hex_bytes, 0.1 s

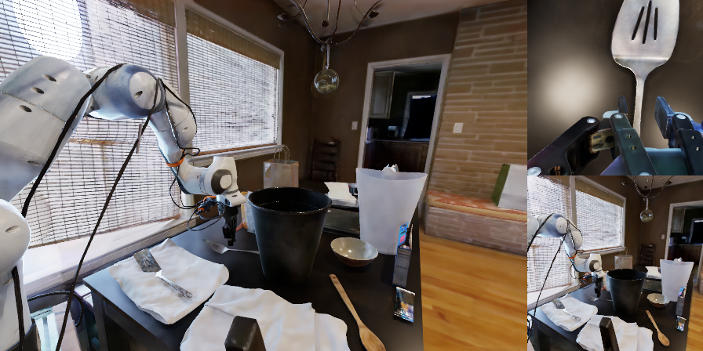R -123 462 874, 7 100 -1, 12 0 99, 32. Camera 510, 0 21 98, 100 -1 0

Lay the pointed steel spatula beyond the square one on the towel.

800800800800800800A50
